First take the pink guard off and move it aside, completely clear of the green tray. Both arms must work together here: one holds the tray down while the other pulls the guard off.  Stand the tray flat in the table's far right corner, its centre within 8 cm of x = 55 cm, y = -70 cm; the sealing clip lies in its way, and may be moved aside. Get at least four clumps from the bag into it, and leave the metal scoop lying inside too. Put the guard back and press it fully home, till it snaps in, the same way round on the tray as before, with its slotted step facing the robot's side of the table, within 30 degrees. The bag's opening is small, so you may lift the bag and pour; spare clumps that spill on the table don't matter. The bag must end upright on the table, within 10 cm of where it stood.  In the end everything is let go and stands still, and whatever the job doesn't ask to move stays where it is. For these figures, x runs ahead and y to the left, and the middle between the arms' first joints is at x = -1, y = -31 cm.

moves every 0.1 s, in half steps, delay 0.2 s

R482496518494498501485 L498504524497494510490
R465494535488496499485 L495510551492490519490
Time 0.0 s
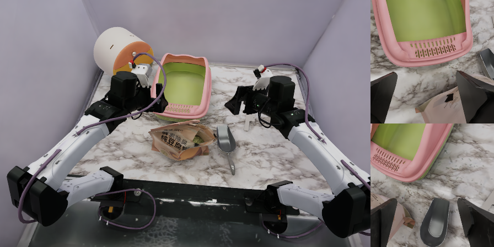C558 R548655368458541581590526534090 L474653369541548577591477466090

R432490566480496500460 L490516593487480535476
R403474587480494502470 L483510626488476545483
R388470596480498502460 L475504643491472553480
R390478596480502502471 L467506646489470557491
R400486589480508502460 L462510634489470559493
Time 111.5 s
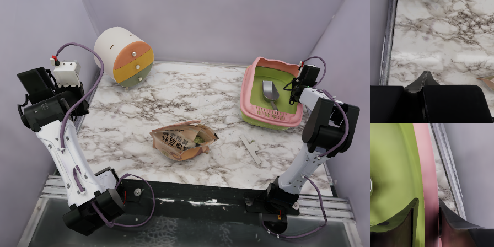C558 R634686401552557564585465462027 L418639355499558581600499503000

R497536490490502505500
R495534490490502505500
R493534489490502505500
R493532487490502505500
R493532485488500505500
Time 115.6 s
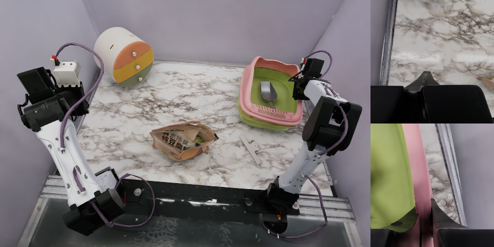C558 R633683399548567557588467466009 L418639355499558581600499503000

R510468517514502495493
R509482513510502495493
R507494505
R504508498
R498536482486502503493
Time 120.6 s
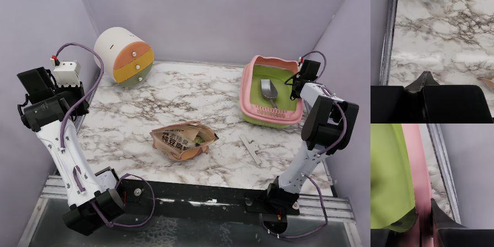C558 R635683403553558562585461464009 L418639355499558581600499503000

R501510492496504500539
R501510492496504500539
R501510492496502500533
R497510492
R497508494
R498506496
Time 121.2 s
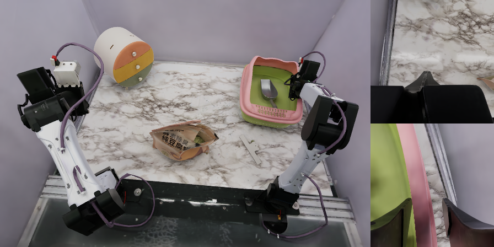C558 R636684402554558561584460463046 L418639355499558581600499503000

R498504498
R488472501
R478438504
R471408513499498506500
R472376525503498508500
R487388529504494520500
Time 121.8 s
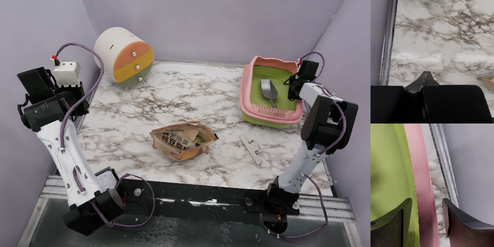C558 R633682402553561559585460465046 L418639355499558581600499503000

R496424524499490534500
R500466522492486547500
R502498518487482553500
R499504514487480557500
R489492515489478559500
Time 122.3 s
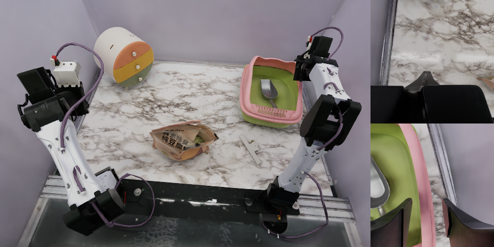C558 R634665412542565563591474467046 L418639355499558581600499503000

R478486506494482547460
R473488494497486532460
R468496479494490521467
R473490486497492514500
R481484494501492510500
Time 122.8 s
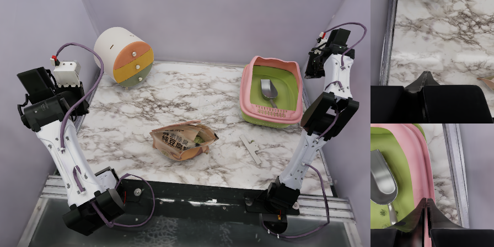C558 R636665414523575562596493473000 L418639355499558581600499503000

R486480497505494508500
R490478501504496504500
R498496502
R504508504
R508522503
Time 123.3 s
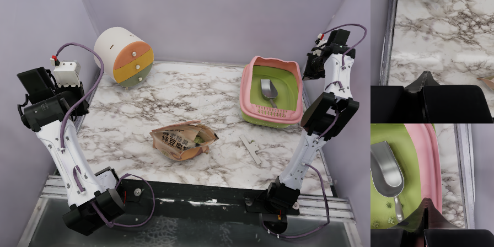C558 R633665413518577562597497475000 L418639355499558581600499503000

R508532503
R510524503
R508508503508500495500
R504506498506500497500
R499508492
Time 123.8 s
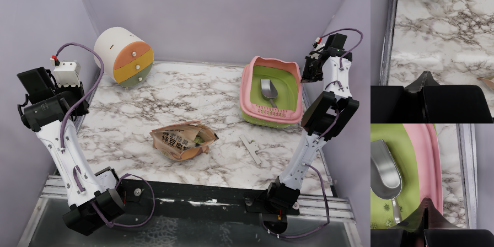C558 R635671413518577562597497475000 L418639355499558581600499503000

R497512490
R495516490
R493520489
R493520489
R493518489
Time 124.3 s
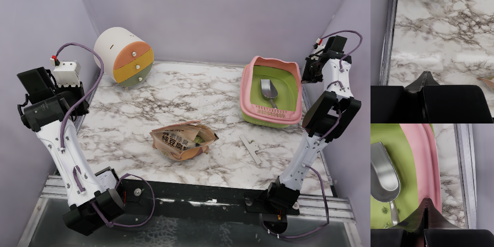C558 R635671413519575564597497475000 L418639355499558581600499503000

R493520489
R493520489
R493520489
R493520489
R493518489
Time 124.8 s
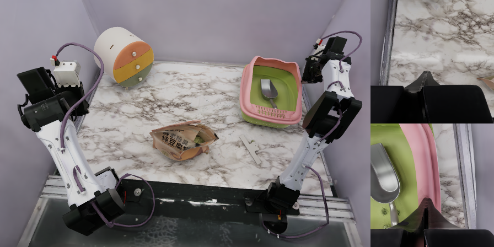C558 R635671413520574564597497475000 L418639355499558581600499503000

R493518489494498503500
R493518489492498503500
R493518491492498503500
R493518491492498503500
R493518491492498503500
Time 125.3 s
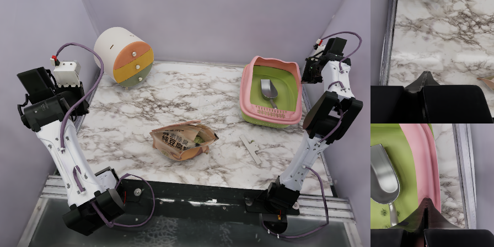C558 R635671413520573565597496475000 L418639355499558581600499503000

R493516491492498503500
R493516491492498503500
R493516491492498503500
R493516491494500503500
R495514492494500503500
R495514492494500503500
R495514492494500503500
R495514492494500503500
R495514492494500503500
R495514492494500503500
R495514492494500505500
R495514492494500505500
R495514492494500505500
R495514492494500503500
R493518493494500503500
R493522491494500503500
R493526489494500505500
R493530487494500505500
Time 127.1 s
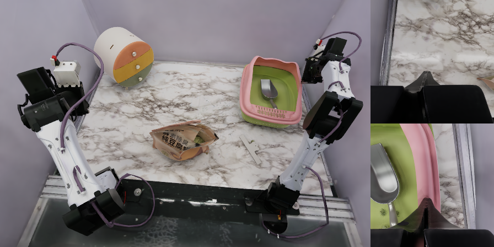C558 R635671413520573565597496475000 L418639355499558581600499503000

R491530489494500505500
R491530489492500505500
R491530489490500505500
R491530489490500505500
R491530489490500505500
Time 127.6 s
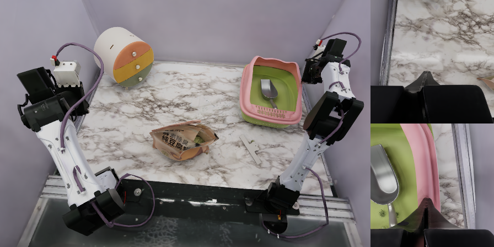C558 R635671413521572567597495475000 L418639355499558581600499503000

R491530489490500505500
R491530489490500505500
R491530489490500505500
R491530489490500505500
R491528489490500505500
R491530489490500505500
R491530489490500505500
R491530489490500505500
R493508491490500505500
R493488493490500505500
R493468495490500505500
R499448506
R500452504505506486523
R500454500513510467523
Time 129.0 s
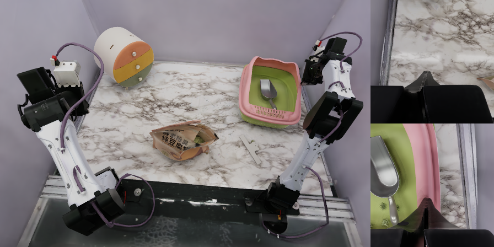C558 R633671410517579560597498476000 L418639355499558581600499503000

R497458494520512450540
R489462495519512444525
R494466501519514442518
R504472504521516440500
R519492506518514454500
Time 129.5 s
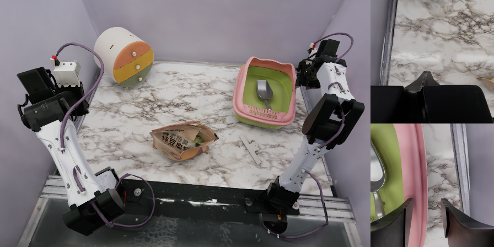C558 R629670404534573559594479473045 L418639355499558581600499503000

R525512508513512469500
R533540509509508483500
R535560507505506489500
R527558508506504495500
R527524530518504494500
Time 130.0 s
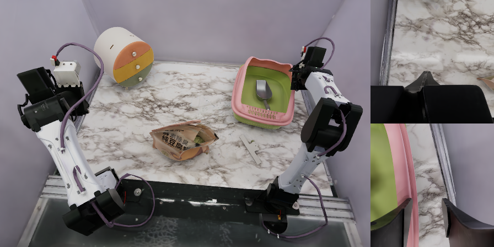C558 R631677400549567557587462469045 L418639355499558581600499503000

R529488550531502491500
R531464559537504489500
R533464557537504489500
R533464557535504487500
R531462555535504487500
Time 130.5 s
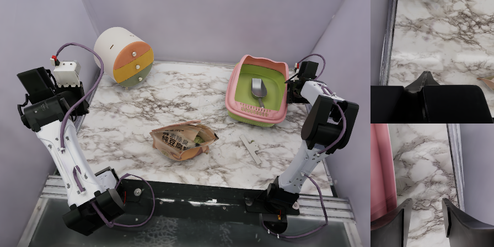C558 R632689396546572552589463472045 L418639355499558581600499503000

R531456553533504487500
R529450554531504487500
R527448552531504487500
R529448552531504487460
R529448552531504487460
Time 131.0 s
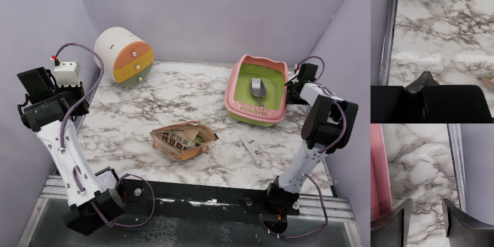C558 R632690396547571553588463471045 L418639355499558581600499503000

R529446550531504487468
R526442548529504487500
R524444542527504490500
R523450536523504490500
R519454530519504492500
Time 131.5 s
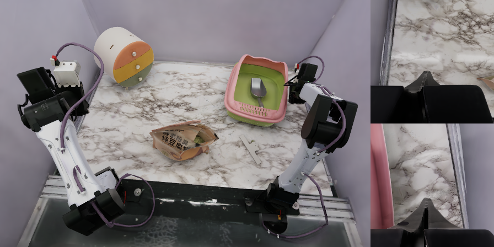C558 R633690400547567557588464470000 L418639355499558581600499503000

R516454525515504493500
R512458517512502495500
R507464507506502497500
R502468500
R502468496
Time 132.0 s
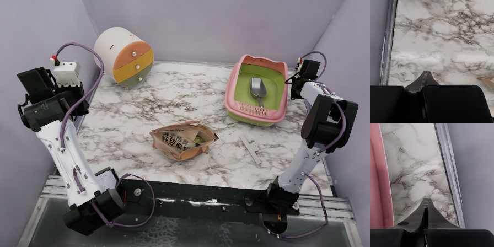C558 R635685404549561562587463467000 L418639355499558581600499503000

R499472492
R497484486
R497488484
R497490484
R499488486
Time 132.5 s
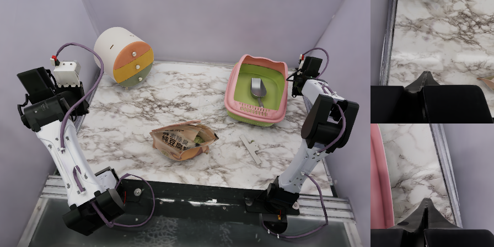C558 R635682405550560562587463466000 L418639355499558581600499503000

R497488486
R499486488
R499484492
R500484496
R502490500
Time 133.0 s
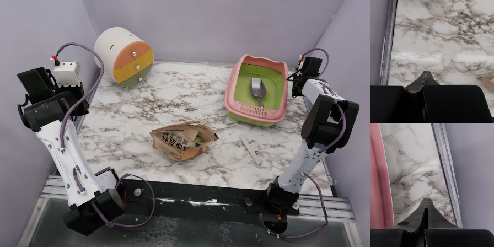C558 R635681403549562561587463467000 L418639355499558581600499503000

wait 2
R500506500
R500506502
R498504502
R498506502
R498504502
R500504502
R500504500
R500504500
R498486502
R498466502
R490436499502500500530
R481416492502500502530
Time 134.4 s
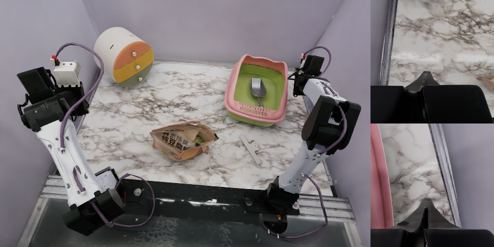C558 R635678404550561561587463466000 L418639355499558581600499503000

R454420480500502504540
R429420472502502504528
R405444476503504506522
R396468483501508506509
R415492490499510506500
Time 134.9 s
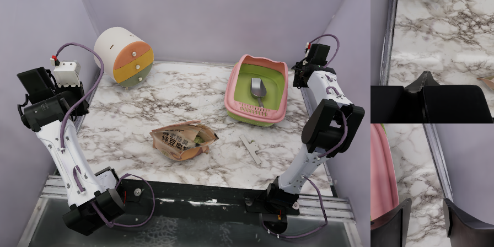C558 R628663403550559563586465464056 L418639355499558581600499503000

R435508492496512504500
R465508489496512502500
R487504489496510500500
R497502492498506498500
R498500496
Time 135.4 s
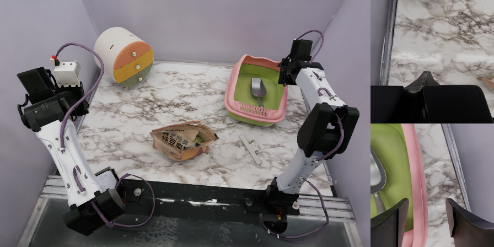C558 R616662403551560561586468460056 L418639355499558581600499503000

R496504496
R496504496
R494504499
R494504499
R496504498
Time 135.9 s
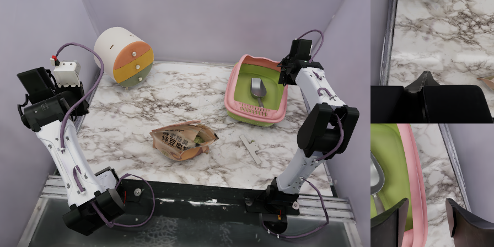C558 R616662402553560560585467458056 L418639355499558581600499503000

R498504498
R500504498
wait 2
R502522502
R505542506
R509570509498498498500
R511588515
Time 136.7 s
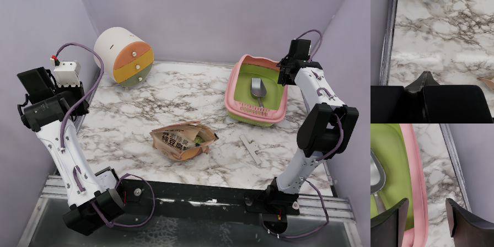C558 R615663402553560560585467459056 L418639355499558581600499503000

R514578519
R516572523
R518566520
R516558517
R515554515
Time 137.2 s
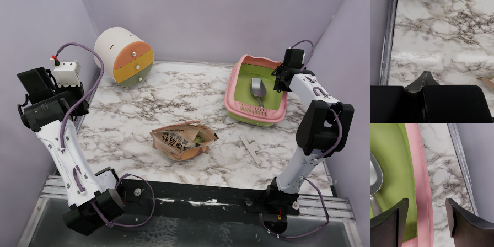C558 R615674403553560560585466459056 L418639355499558581600499503000

R515550513
R515542511
R513538507
R511532505
R508532503
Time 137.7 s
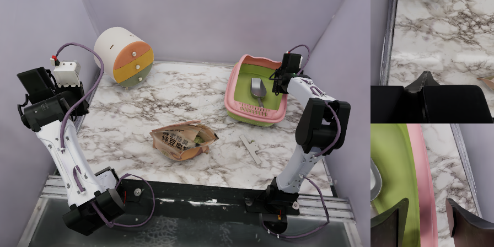C558 R616678405553559561585467459056 L418639355499558581600499503000

R508532501494498499500
R508532499494498499500
R508530499494498499500
R506520497496498500460
R502504502500498500460
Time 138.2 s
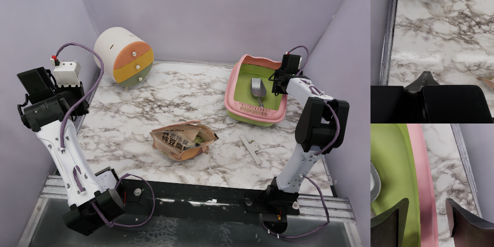C558 R617681405553560560585465460056 L418639355499558581600499503000

R498496504502498502460
R496496504502498502482
R496496502502498502489
R496496502502498502492
R496496502502498502492
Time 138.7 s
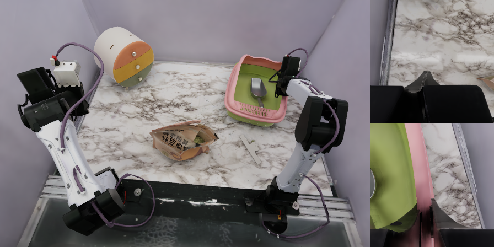C558 R618682405553560559585465460010 L418639355499558581600499503000

R496496502500500502492
R496492502
R498488500
R500480500
R500472500
R500466500
R500462500
R500464502
R500466502
R500466504
R500468504
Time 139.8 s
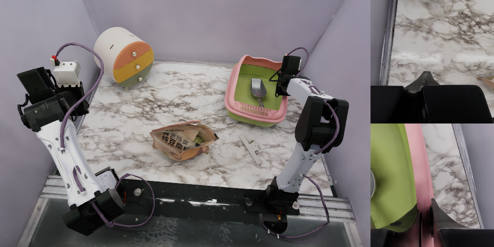C558 R618682404553561558585464461010 L418639355499558581600499503000

R498468504
R498470504506502501492
R499470506506502501492
R501472508508502501492
R501474508510502501492
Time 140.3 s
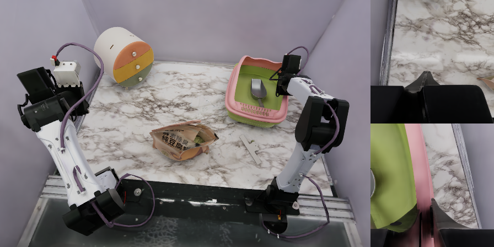C558 R618681404553563557585463462010 L418639355499558581600499503000

R501476510512502501492
R501476512512502501492
R501478512512502501492
R499478512512502501492
R499478512510500499492
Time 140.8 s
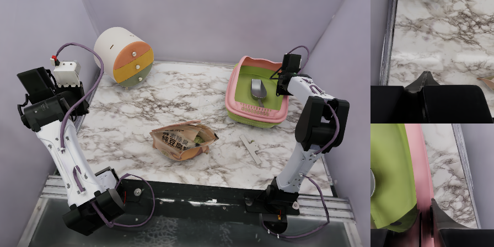C558 R618681403553563557585463462010 L418639355499558581600499503000

R501478510510500499492
R501478510510500499492
R503478510510500499492
R501480510510500499492
R501484510508500499492
R501492508
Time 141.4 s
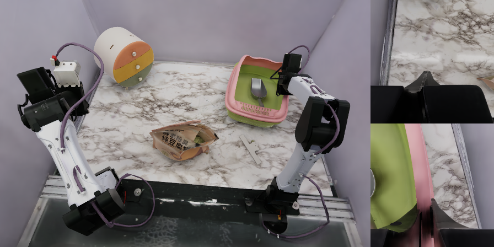C558 R618679404553562558585464461010 L418639355499558581600499503000

R501498506
hold
hold
hold
hold
